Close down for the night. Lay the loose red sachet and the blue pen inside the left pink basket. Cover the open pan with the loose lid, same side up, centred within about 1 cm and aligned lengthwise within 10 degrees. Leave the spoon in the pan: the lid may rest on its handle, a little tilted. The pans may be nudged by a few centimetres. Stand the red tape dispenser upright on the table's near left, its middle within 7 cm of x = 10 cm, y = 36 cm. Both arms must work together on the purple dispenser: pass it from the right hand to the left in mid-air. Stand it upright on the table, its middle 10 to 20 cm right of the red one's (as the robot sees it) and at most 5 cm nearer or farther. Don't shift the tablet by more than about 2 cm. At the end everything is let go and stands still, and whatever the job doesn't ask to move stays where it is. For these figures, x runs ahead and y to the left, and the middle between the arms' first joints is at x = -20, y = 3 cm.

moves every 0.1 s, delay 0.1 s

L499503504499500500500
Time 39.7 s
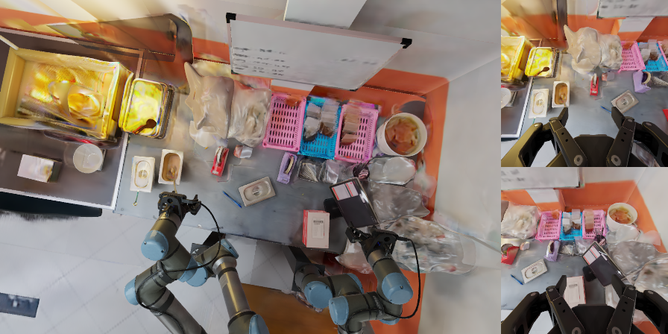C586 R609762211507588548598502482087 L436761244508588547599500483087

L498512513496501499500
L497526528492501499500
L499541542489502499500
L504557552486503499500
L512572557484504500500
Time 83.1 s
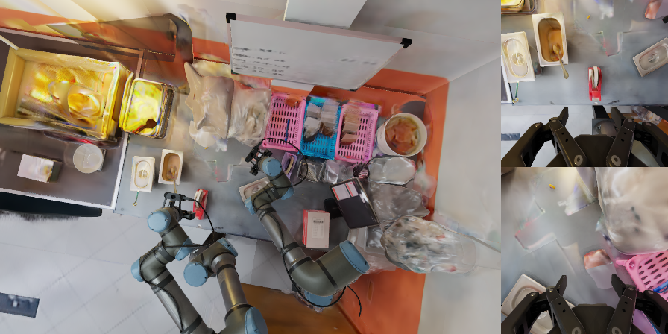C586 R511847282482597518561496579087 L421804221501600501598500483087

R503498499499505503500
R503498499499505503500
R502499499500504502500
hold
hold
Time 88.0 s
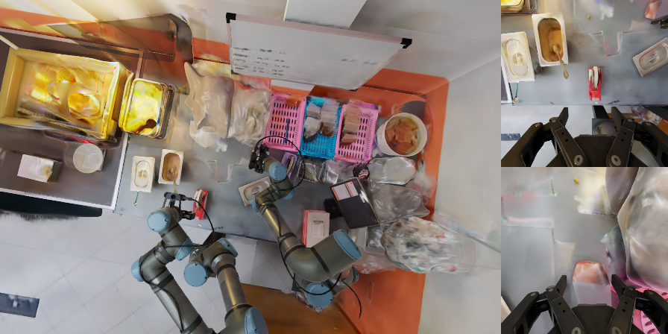C586 R509859291470589534524473593087 L421804221501600501598500483087

R499502501500500500460
R500500500500500500460
R500500500500500500460
R500500500500500500460
R500500500500500500460
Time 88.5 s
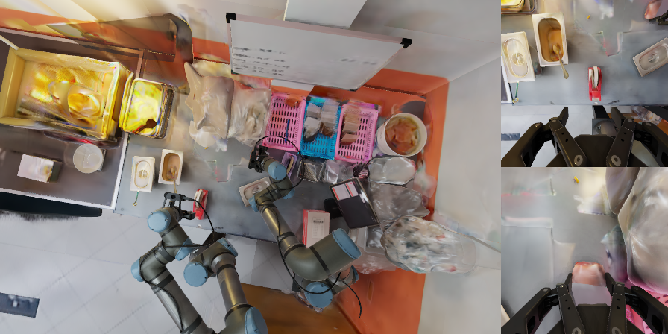C586 R509860291470589534524473593066 L421804221501600501598500483087

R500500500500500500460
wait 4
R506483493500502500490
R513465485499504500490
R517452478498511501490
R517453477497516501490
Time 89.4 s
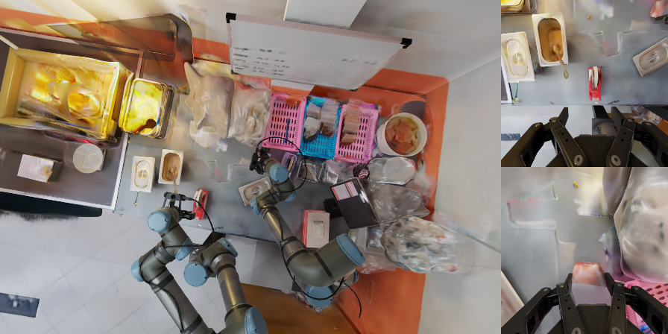C586 R511853288471589534527473592066 L421804221501600501598500483087

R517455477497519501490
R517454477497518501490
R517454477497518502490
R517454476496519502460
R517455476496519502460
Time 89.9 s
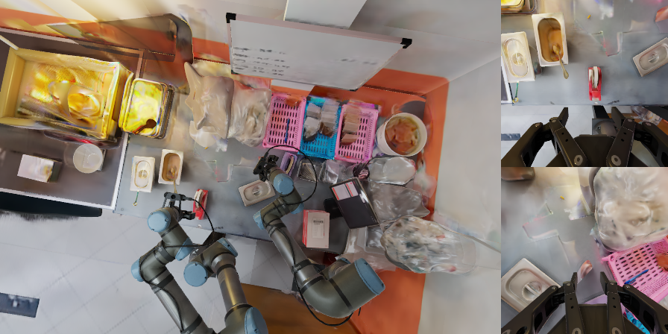C586 R519832277479591537553479582044 L421804221501600501598500483087

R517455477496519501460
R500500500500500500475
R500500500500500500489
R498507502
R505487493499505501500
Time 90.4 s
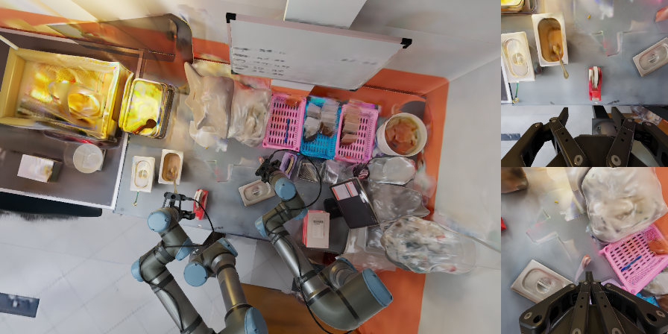C586 R522824272483592536563482575000 L421804221501600501598500483087

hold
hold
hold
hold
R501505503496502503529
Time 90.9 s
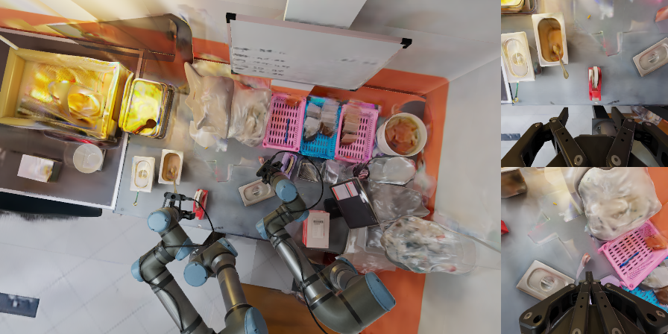C586 R523822271484592536565482574000 L421804221501600501598500483087

R502510506492504507529
R502511507491505508527
R501511507491504508540
R501511507491504508531
R501510507491504508527
